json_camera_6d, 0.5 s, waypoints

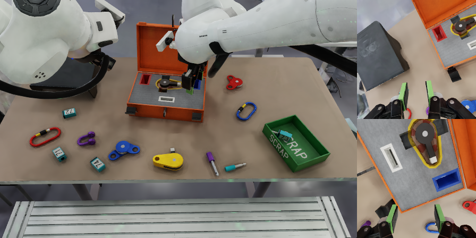R 52 -112 883, 0 59 80, 46 -71 53, 60. L -222 -157 756, -2 9 100, 88 47 -3, 30. Camera 713, 2 -66 -75
{"right": {"position": [0.052, -0.112, 0.883], "rotation": [-0.886, -0.375, 0.273, 0.464, -0.711, 0.528], "gripper": 0.060}, "left": {"position": [-0.222, -0.157, 0.756], "rotation": [0.467, -0.880, 0.088, 0.884, 0.467, -0.026], "gripper": 0.030}}

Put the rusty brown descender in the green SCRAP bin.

{"right": {"position": [-0.048, -0.152, 0.953], "rotation": [-0.992, -0.101, 0.073, 0.124, -0.744, 0.656], "gripper": 0.064}, "left": {"position": [-0.219, -0.158, 0.757], "rotation": [0.469, -0.879, 0.088, 0.883, 0.468, -0.027], "gripper": 0.030}}
